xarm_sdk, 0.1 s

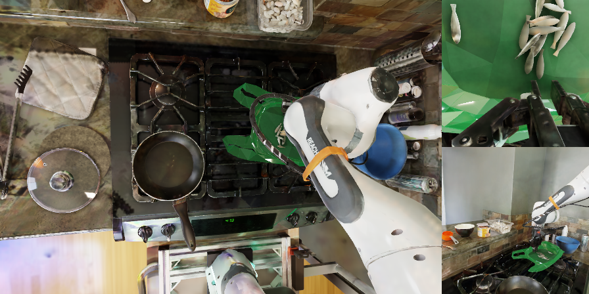R 554 -163 79, -1 0 -100, 19 98 0, 20. Camera 452 209 770, -1 -21 -98, 0 -98 21
arm.set_servo_cartesian([554.0, -163.0, 78.7, 179.9, -0.5, 169.2])
arm.set_gripper_position(190)

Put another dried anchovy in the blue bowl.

arm.set_servo_cartesian([553.6, -163.1, 74.0, 179.9, -0.4, 169.2])
arm.set_gripper_position(192)
